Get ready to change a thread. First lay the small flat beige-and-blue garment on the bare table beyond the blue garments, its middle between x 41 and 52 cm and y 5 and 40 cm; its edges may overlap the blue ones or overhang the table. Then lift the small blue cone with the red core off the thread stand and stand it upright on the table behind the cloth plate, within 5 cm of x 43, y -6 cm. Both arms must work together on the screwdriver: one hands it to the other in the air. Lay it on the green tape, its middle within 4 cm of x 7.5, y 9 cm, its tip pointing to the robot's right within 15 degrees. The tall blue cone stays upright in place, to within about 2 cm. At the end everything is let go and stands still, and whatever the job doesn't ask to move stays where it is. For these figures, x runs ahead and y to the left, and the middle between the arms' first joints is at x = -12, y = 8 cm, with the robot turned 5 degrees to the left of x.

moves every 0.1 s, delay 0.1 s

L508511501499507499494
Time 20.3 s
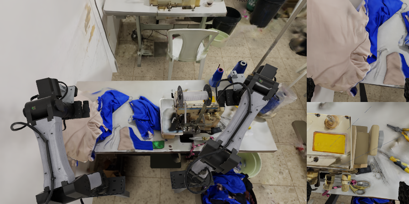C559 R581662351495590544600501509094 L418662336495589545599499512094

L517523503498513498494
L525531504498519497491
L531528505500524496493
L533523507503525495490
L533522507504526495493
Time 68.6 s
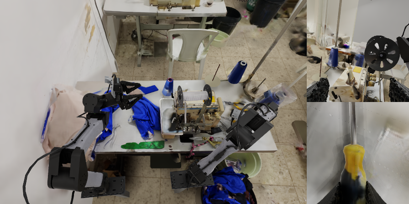C559 R624736355492596527546480586025 L487644352596482523520484403063

R495502501 L495479480499499491500
R495502500 L495482484498498491500
R495502500 L495484488498498492500
R495502501 L495487490498498492500
R495502501 L496489491498498493500
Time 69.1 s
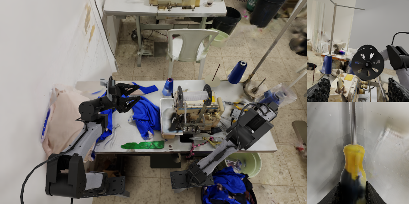C559 R624736355492596527546480586025 L486638346595476521517483403061

R495502501 L496489491498498493500
R495502500 L496487490498498493500
R495502501 L496489491498497494500
R495501501 L497492494498497494500
R495501501 L497495496498497495500
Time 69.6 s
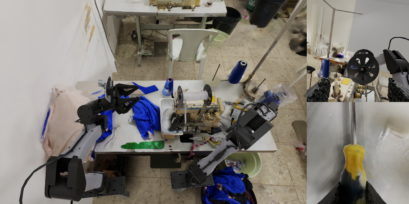C559 R624736355492596527546480586025 L485636343594472521516483403061

R495502500 L498497499497498495500
R495502501 L498497499497498496500
R495501501 L498497499497498496500
R495502501 L499497498498498497500
R495502500 L499497498
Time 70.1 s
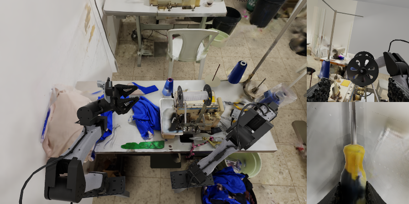C559 R624736355492596527546480586025 L485635343593470522517481403061

R495502501 L500498499
R495502501
R495502500
R495502501
R495502501
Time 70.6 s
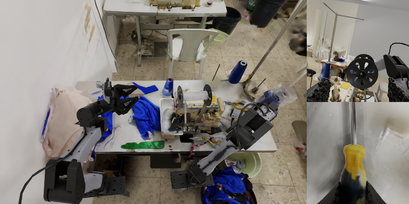C559 R624736355492596527546480586025 L484634342592469524518481404061

R495501501
R504496495499504502490
R514491490500508502490
R520481485500513502490
R525472480500517501490
R524458477501519500490
R522446477501520499490
R516445481502517498490
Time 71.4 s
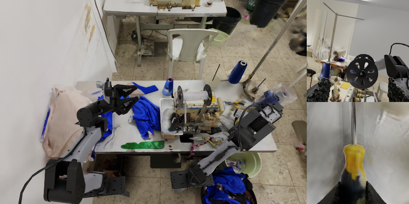C559 R627733352490596525556484582025 L485634342592469524518481404061

R510435488504518498490
R507426492506520497490
R507426494507519497490
R502425498509520498490
R495427501510521501490
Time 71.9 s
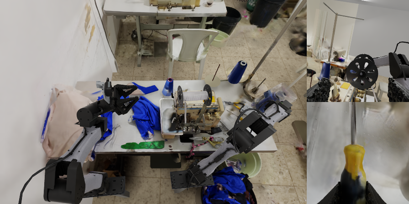C559 R628721350492596526568486572025 L485634342592469524518481404061

R492429503511521502490
R488427505512521503490
R486425505513521504490
R483426506513520504490
R479425506513520504490
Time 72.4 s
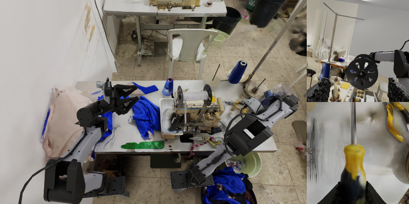C559 R625706351492594533583488554025 L485634342592469524518481404061

R476426505514520505490
R475427504514519505490
R474427504514518506490
R472428505514516506490
R471430505515515506490
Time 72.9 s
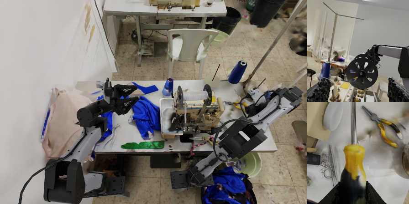C559 R617690353490591541593494537025 L485634342592469523518481404061

R469431506515513506490
R469430508516512505490
R470431510517510504490
R469432513518508504490
R469432514519506503490
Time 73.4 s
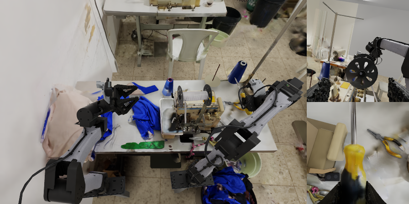C559 R607676358486586550597501525025 L485634342592469523518481404061

R469432516520505503490
R469432518521503502490
R469431520522502501490
R470431521522501500490
R477439513520501499490
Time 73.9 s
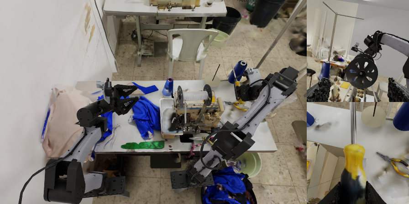C559 R597664366480578560597506524025 L485634342592469523518481404061

R477438512521500498490
R476435512522498497490
R471429516525496497490
R476432513523497496490
R474432510523496497490
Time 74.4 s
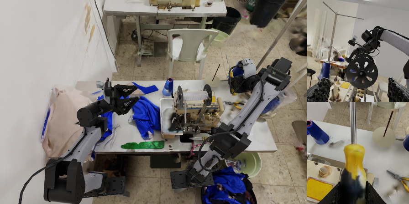C559 R587656373473570566595510529025 L485635342592469523518481404061

R472431508524496497490
R467428509525494498490
R472435505523495498490
R471431502524494498490
R469429500524494499490
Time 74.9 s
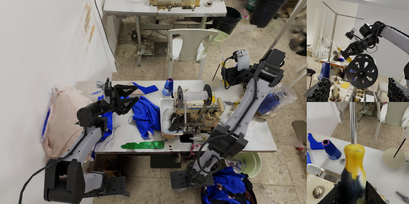C559 R577646378465561571593511536025 L485635342592469523518481404061

R463424500525492499490
R470432497523494498490
R480442494520496497490
R479444490519496498490
R471438489521493499490
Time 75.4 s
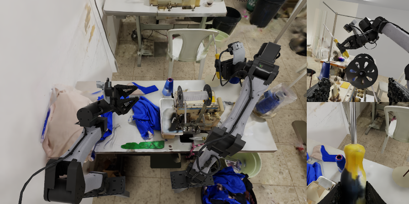C559 R568638381457552574589512544025 L485635342592469523518481404061

R460432487523490500490
R468437486522492499490
R466437482521492499490
R464436480522491499490
R456434478522488499490
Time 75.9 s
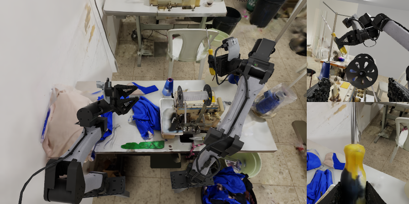C559 R558631381448545573584514552025 L485635342592469523518481404061

R465439478521491499490
R464441477521490499490
R462444475520490500490
R454446475520487500490
R451447473520486501490
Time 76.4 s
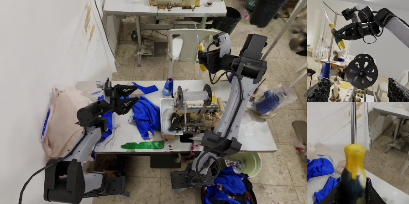C559 R545623379437537568576513564025 L485635342592469523518481404061

R452452471519486501490
R454457471517486501490
R455462471516486501490
R456466471516486500490
R457471468515487500490
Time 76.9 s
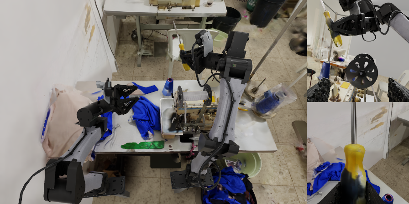C559 R526619375423532556562513578024 L485635342592469523518481404061

R459472465515487500490
R462473463515487500490
R464473462516487501490
R466475461516487501490
R467476460516487501490
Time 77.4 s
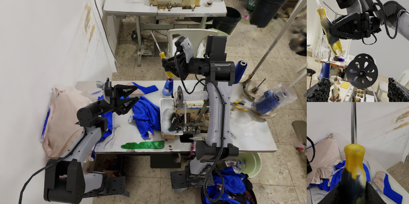C559 R508623367414532540546514588024 L485635342592469523518481404061

R469475458516486502490
R471476458517486502490
R473478457517486503490
R474479456517486503490
R484475465517490504490 L511494502500500500495
